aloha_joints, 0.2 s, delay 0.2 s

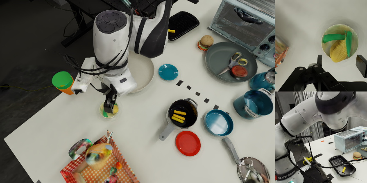R joints -26 66 -42 -67 40 131 -101, 477 -648 92, 2 -21 -98, -55 81 -19, 63. Camera 699 -755 654, -29 34 -89, 76 65 0
[-0.450, 1.154, -0.729, -1.169, 0.704, 2.278, -1.762, 0.72]

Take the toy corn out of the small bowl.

[-0.442, 1.191, -0.715, -1.197, 0.747, 2.375, -1.675, 0.71]
